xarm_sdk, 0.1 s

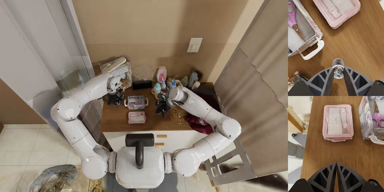R 369 -113 85, -2 50 -87, 100 5 0, 0. L 439 175 92, -3 -6 -100, -85 52 -1, 23. Camera -160 -17 1104, 55 0 -83, 0 -100 0
right.set_servo_cartesian([369.0, -112.6, 84.8, 179.9, -30.1, 92.7])
right.set_gripper_position(0)
left.set_servo_cartesian([439.3, 174.6, 92.4, -179.5, -4.1, -121.6])
left.set_gripper_position(216)

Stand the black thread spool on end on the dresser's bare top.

right.set_servo_cartesian([368.7, -112.5, 84.9, 180.1, -30.1, 92.6])
left.set_servo_cartesian([433.4, 181.3, 73.3, -179.4, -4.1, -119.1])
left.set_gripper_position(118)
